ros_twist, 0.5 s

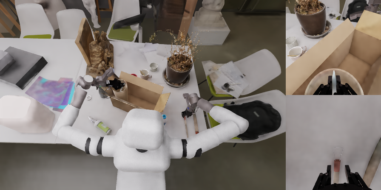R 334 -363 29, -9 0 -100, 8 -100 -1, 30. L 469 154 287, 25 -83 -50, -96 -29 0, 8. Camera -140 2 1215, 49 0 -87, 3 -100 1

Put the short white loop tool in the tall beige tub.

right_twist: {linear: {x: 0.000, y: 0.000, z: 0.000}, angular: {x: 0.00, y: 0.00, z: 0.00}}
right_gripper: {position: 0.031}
left_twist: {linear: {x: -0.001, y: -0.006, z: -0.041}, angular: {x: 0.67, y: 0.20, z: -0.06}}
left_gripper: {position: 0.005}
